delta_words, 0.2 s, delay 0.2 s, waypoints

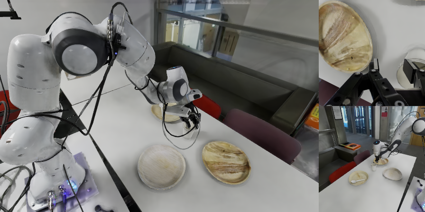R 198 615 590, 36 91 -20, -69 40 60, 44. Camera 765, 2 63 78, 100 -3 0

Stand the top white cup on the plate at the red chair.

R left 1 down 4 away 55 tipaway 13 cw 16 tipleft 18 close 1
